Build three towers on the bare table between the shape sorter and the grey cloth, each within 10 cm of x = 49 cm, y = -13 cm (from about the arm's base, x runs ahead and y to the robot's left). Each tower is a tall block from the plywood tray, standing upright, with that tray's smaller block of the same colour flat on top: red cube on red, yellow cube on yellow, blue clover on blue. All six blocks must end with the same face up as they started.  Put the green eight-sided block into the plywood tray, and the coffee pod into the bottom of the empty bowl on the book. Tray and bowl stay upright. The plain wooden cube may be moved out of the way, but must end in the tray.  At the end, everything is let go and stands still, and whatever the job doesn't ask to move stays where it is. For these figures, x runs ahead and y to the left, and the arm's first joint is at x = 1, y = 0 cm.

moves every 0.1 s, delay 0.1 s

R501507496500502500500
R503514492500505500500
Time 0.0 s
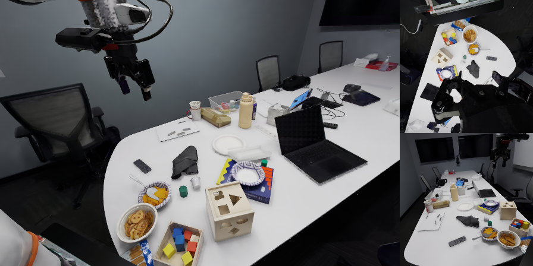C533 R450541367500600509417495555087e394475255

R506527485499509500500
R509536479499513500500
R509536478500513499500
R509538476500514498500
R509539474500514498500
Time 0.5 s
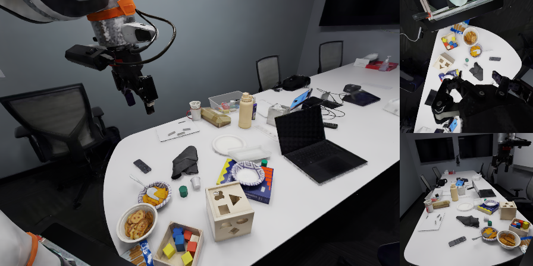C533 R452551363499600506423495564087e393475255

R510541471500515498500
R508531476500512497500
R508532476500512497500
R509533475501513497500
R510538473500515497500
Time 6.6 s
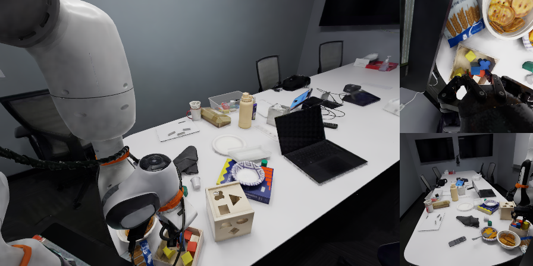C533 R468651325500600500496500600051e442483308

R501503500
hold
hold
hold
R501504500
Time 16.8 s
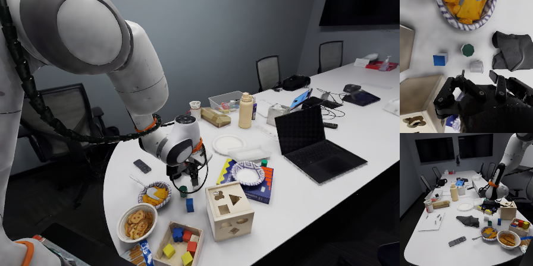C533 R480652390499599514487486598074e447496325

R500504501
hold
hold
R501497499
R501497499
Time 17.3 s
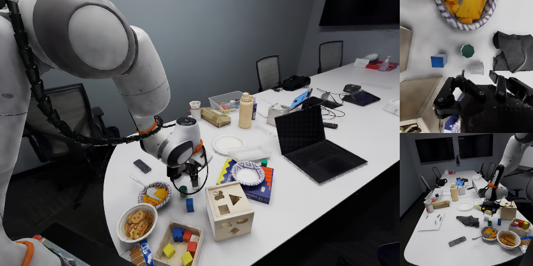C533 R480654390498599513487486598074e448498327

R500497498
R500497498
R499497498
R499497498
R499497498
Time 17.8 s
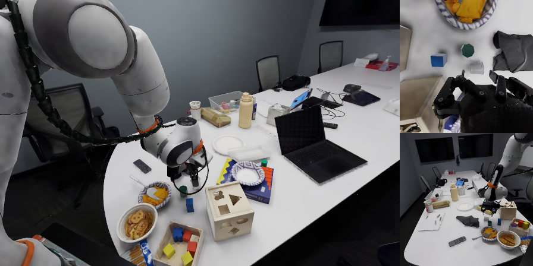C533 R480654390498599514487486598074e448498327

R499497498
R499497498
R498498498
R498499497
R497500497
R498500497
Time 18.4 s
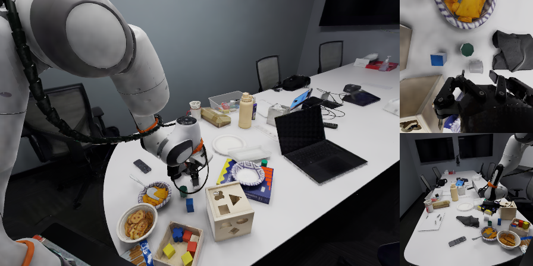C533 R481653390499599514487486598074e448497327

R498500498
hold
hold
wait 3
R503501504500496500500
R505502508500492500500
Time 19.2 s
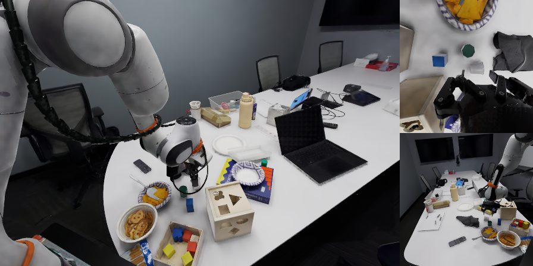C533 R480653390498599513487487598074e447497327

R506511511501492500500
R506518513501493500500
R505520512501495500500
R504525512501497500500
R504526512
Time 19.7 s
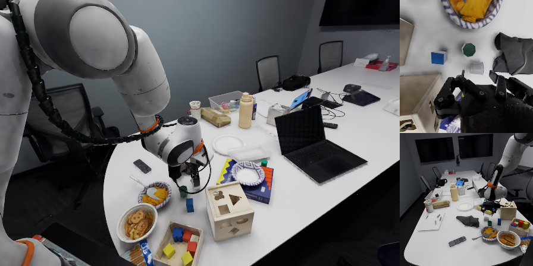C533 R480655390497599513480487597074e448498327

R505525512
R506524512
R507520512
R507519511502498498500
R507519511502498498500
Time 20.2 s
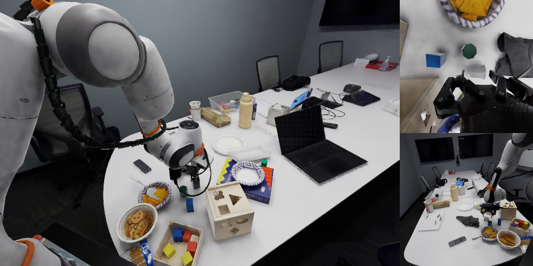C533 R480660391496599512480488597074e450502330

R506520510502498498500
R507519509502499498500
R507517509502499498500
R508514509502499497500
R508512509503499497500
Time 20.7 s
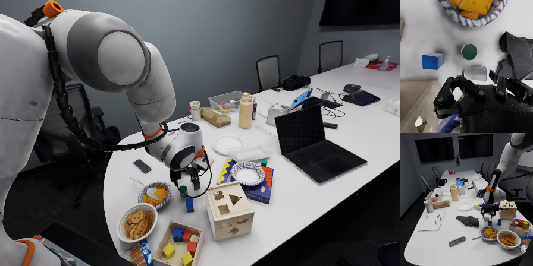C533 R479662392495599511480488597074e451504331

R507510509503499497500
R506510508502499498500
R505510506
R504508505501499499460
R503504503501500499460
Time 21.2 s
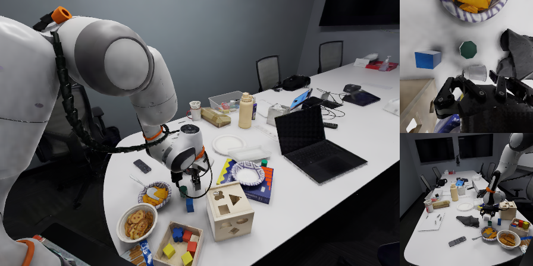C533 R481664393496599513479487597072e452506332

R501501501501500500460
R500498500500501500460
R500497499500501500460
R499497498500501501460
R499498498500501501460
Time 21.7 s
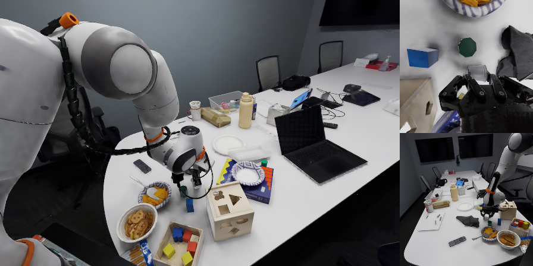C533 R481666394497599514478486597045e453508333

R499498498500500501460
R498498498
R497498498
R497498499
R497498499
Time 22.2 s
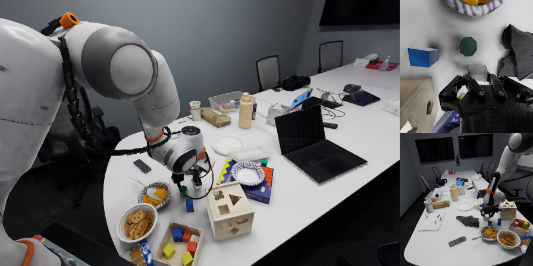C533 R482666394497599514478486597045e453508333

R497498498
R497498498
R498498498
R499498498
R500498498
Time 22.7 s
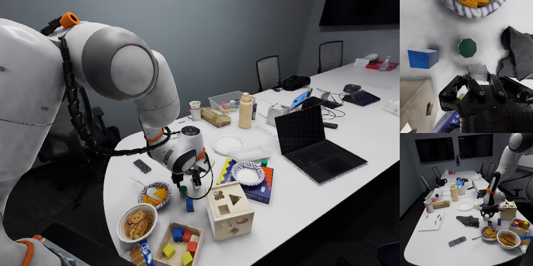C533 R481666394497599514479485597045e453508332

R500498499
R500498499
hold
hold
hold
hold
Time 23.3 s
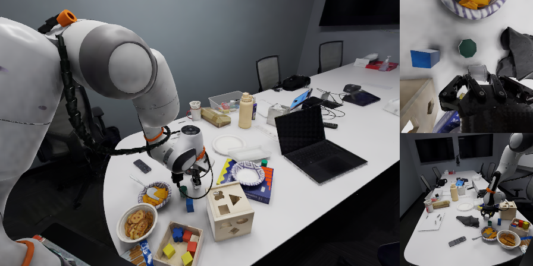C533 R481665394496599514478486597045e453507331

hold
R497494495
R494487490
R491470486
R489454484
R511447487499495499490
R532446490497491499490
R547456494496488498490
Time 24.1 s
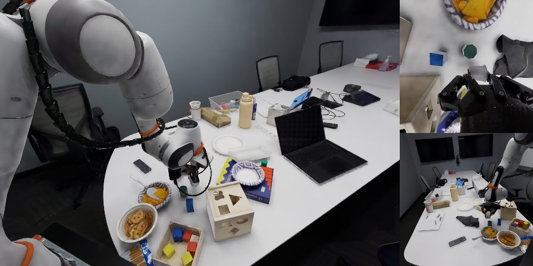C533 R481654390496599513476487596045e450499326

R552468498497488498490
R552479503497488499490
R540490506498491499490
R540492508498491499490
R542493510498490499490
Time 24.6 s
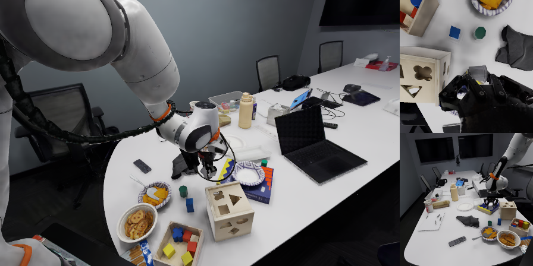C533 R497641387497600508463492592045e450493319

R548492510498489499490
R543496510499491499490
R545497510499491499490
R547497510498490499490
R551496511498489499490
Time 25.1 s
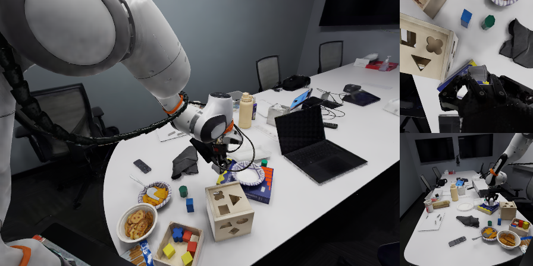C533 R510635388497600504452495588045e452495318

R544498512498491499490
R546500512499492499490
R548502512499491498490
R552502511499490498490
R545504511499492498490
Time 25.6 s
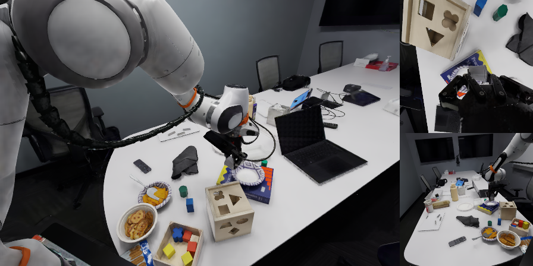C533 R524630388499600501442498582045e456498318

R541513511499494499490
R535521511500496500490
R532526511500497500490
R529527510
R526524510
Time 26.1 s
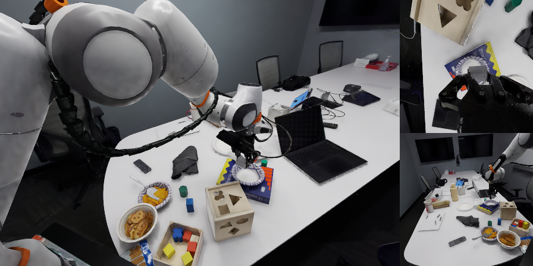C533 R536631389499600500438500578045e461504319

R521520510
R516519510
R511519510
R509519509
R508520509
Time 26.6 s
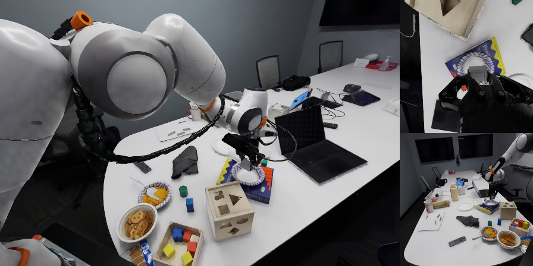C533 R540636389499600499438500578045e464509321

R507520509
R507518509
R508515509
R508513509
R508511509
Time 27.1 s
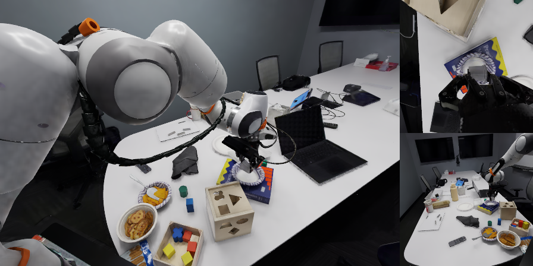C533 R540638389498600499438500578045e465511321

R508511509
R508511509
R507510508
R505508507
R504505505
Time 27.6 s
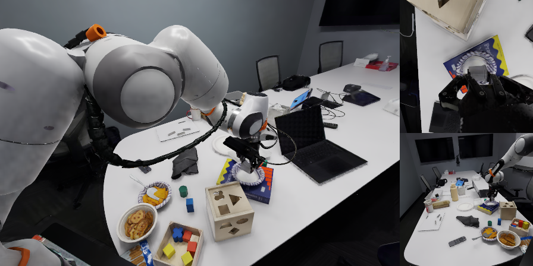C533 R541640390498600499437500578045e466513322

R502501504
R501499501
R500497500
R499498498
R498498498
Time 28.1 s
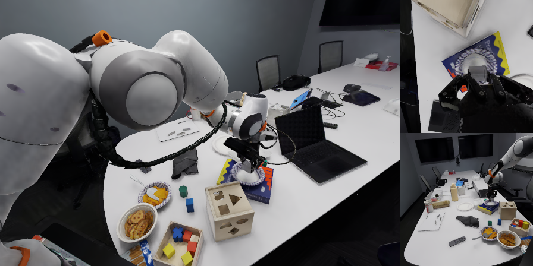C533 R542641392500600500437500577045e466515323

R498498498
R498498499
R498498499
R498498499
R498498499
R498498499
R500503504
R502508509
R502520509
R502531508
R504533507
R505530506
R507524506
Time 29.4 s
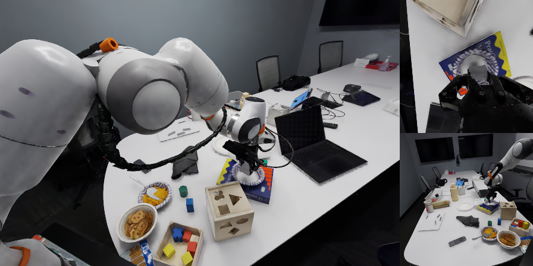C533 R541647392499600500436500577045e467518324

R507518506
R507513506
R506510506
R506508506
R506507505
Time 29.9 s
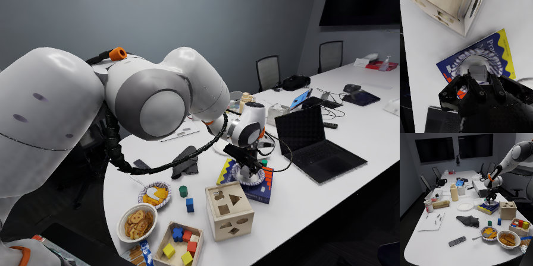C533 R541651393499600500436500577045e468521325

R506507505500500499525
R504507504500500499525
R503505503500500499525
R502503502500500500518
R497493497500500500509
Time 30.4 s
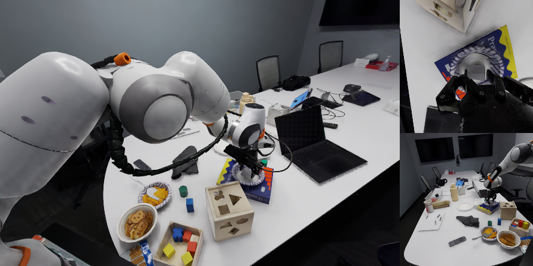C533 R543652394500600500436500577065e468523326

R492485494
R487465492
R483447491
R476432484
R469425478498501501500
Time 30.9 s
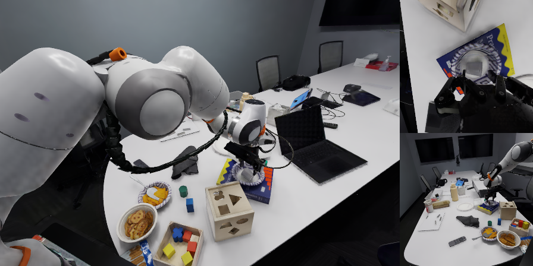C533 R544646395502600501436500577070e467519325

R457442466497502502482
R449462456496503503482
R443480448496503503486
R453491455497503502500
R455493456498503501500
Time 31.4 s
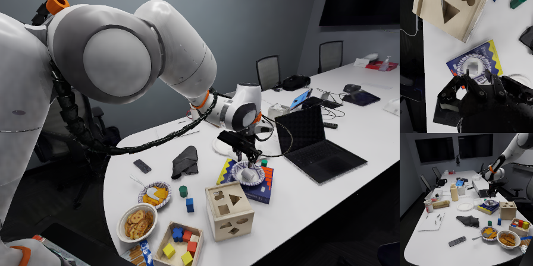C533 R536631387503600498437503577052e460503320

R455492457498503500500
R453491454498502499500
R460489462
R459488460498502499500
R458488458498502499500
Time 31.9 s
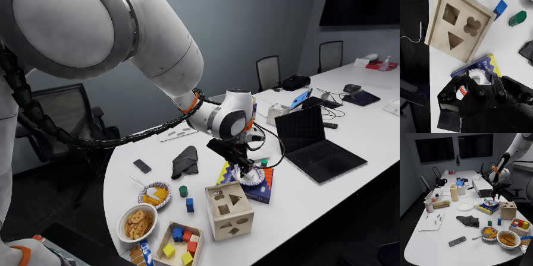C533 R526632375503600496439504579052e454494316

R455489454498502498500
R461489462498501498500
R459489461498502498500
R458488460498502498500
R455489456498502498500
